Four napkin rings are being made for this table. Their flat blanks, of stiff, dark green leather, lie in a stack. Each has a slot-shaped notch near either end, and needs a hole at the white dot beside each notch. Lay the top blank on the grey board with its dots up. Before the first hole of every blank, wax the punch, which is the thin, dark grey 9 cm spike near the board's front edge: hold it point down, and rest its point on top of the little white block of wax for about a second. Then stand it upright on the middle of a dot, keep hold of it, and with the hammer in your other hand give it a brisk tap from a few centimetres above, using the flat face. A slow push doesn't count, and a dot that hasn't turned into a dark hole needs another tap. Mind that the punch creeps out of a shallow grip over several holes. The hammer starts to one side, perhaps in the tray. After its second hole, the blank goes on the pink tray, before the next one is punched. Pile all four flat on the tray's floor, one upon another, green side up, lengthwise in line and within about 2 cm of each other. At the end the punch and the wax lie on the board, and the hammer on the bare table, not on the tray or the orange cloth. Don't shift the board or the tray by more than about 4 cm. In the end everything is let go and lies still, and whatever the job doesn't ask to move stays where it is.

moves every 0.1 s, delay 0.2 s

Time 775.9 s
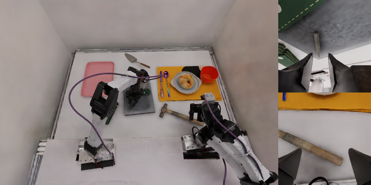C561 R581712333500561579600496503093 L483731352497600492588499453031

L492521496496500503500
L493519497496500502500
L493519497497500502500
L493517496496500502500
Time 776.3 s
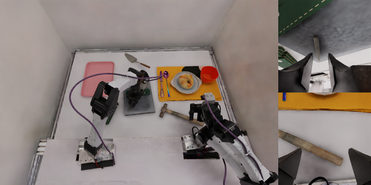C561 R581712333500561579600496503093 L484733352497600492588499453031

L493515496496500502500
L492514496496500502500
L492513496496500503500
L492513496496500503500
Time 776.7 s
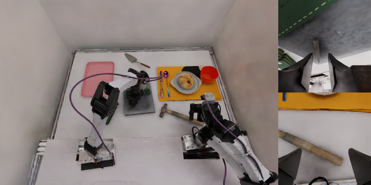C561 R581712333500561579600496503093 L484734352497600492588499453031

L493512496496501503500
L494508497
L496504498
L496504498
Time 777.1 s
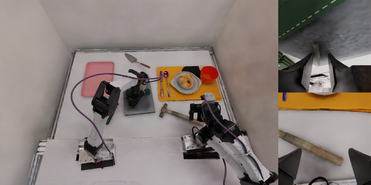C561 R581712333500561579600496503093 L483737351496599490588499453031

L496504498
L497504498
L497504498
L497503498
L497503498
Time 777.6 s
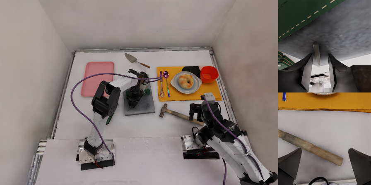C561 R581712333500561579600496503093 L483737351496599490588499452031

L497503498
L497503498
L497503498
L497503498499499501492
L497502498499499501492
L497502498499499501471
L499502498499500501475
